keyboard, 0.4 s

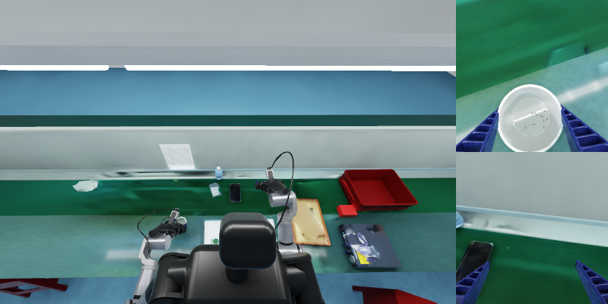R 243 1008 614, -13 58 80, 99 0 17, 103. L -293 1181 405, 20 74 64, 96 0 -29, 71. Camera 1230, 1 76 64, 100 -1 0

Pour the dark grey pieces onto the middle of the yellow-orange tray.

R> a4 f4 s12 i1 q2 x4 L> d5 r23 w2 e1 l1 x3
